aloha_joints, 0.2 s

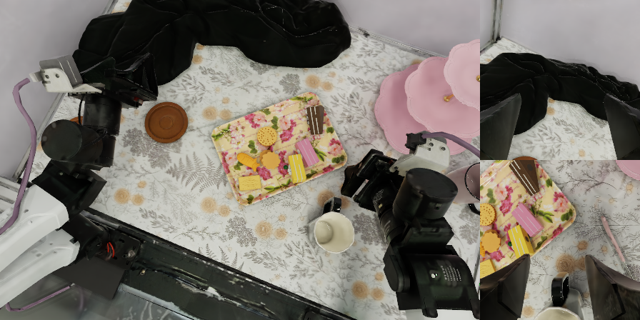R joints 19 72 56 -25 4 17, 331 -187 178, 73 18 -66, 9 -98 -17, 58. L joints -14 56 24 38 -27 -21, 351 299 258, 96 26 10, 20 -90 39, 86. Camera 153 2 765, 19 8 -98, 36 -93 0
[-0.238, 0.983, 0.421, 0.660, -0.478, -0.369, 1.00, 0.327, 1.262, 0.973, -0.440, 0.070, 0.298, 0.67]

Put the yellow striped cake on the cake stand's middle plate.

[-0.238, 0.983, 0.421, 0.660, -0.478, -0.369, 1.00, 0.387, 1.359, 1.060, -0.546, -0.011, 0.159, 0.66]
